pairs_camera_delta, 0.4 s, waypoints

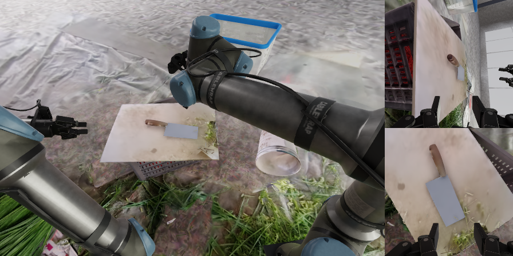R -12 -107 732, -16 49 86, 52 -69 50, 53. L -473 1 793, 91 -1 42, 34 -59 -74, 49. Camera 966, -4 -64 -76

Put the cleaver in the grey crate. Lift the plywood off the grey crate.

R: position x=-129 y=+4 z=+88 rotation rx=-4.9 ry=-9.1 rz=-16.8 grip=-1 | L: position x=-14 y=+9 z=+113 rotation rx=-2.5 ry=+19.4 rz=-10.6 grip=-1
